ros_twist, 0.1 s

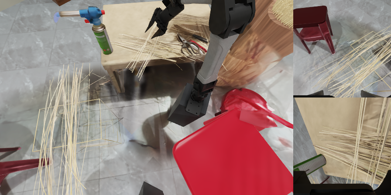R 359 -504 119, 63 11 -77, -77 -8 -64, 45. L 339 299 240, 76 -1 -65, -3 -100 -1, 74. Camera 141 29 608, 15 -35 -93, -91 -41 0

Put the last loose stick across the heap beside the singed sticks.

right_twist: {linear: {x: 0.010, y: 0.136, z: -0.001}, angular: {x: -0.05, y: 0.13, z: 0.06}}
right_gripper: {position: 0.045}
left_twist: {linear: {x: 0.000, y: 0.000, z: 0.000}, angular: {x: 0.00, y: 0.00, z: 0.00}}
left_gripper: {position: 0.074}
